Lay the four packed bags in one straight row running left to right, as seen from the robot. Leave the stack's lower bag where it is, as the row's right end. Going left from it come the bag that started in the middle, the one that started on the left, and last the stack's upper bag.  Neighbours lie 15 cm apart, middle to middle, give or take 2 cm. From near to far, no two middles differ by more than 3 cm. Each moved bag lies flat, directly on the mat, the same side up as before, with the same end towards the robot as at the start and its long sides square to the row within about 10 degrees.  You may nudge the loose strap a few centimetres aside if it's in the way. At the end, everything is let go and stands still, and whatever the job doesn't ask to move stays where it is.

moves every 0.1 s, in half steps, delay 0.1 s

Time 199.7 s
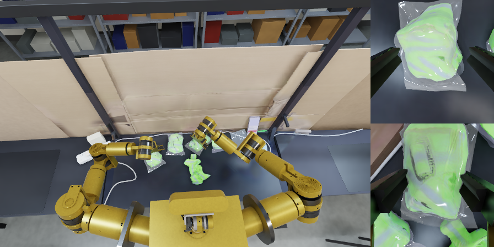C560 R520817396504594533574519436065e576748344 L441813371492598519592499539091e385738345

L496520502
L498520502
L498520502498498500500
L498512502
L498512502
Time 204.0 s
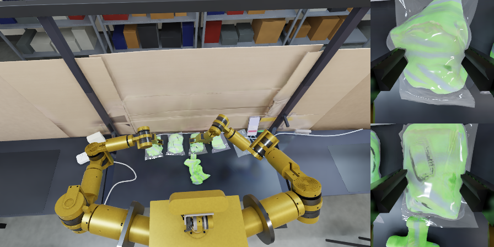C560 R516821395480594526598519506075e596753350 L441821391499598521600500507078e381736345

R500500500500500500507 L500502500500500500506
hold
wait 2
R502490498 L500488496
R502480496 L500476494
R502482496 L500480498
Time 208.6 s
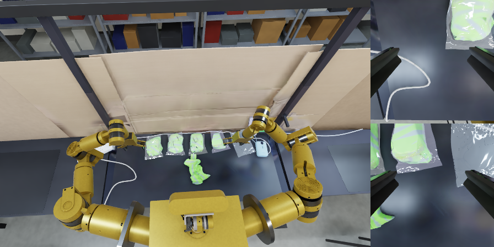C560 R570794380489597520599510507090e635740358 L417791371499599510600500506091e363728343

hold
hold
hold
hold
hold
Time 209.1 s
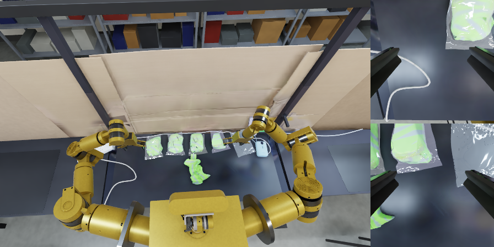C560 R570794380489597520599510507090e635740358 L417791371499599510600500506091e363728343

hold
hold
hold
hold
hold
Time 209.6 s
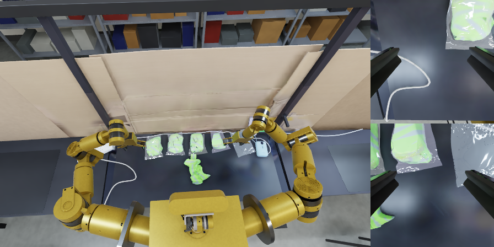C560 R570794380489597520599510507090e635740358 L417791371499599510600500506091e363728343

done
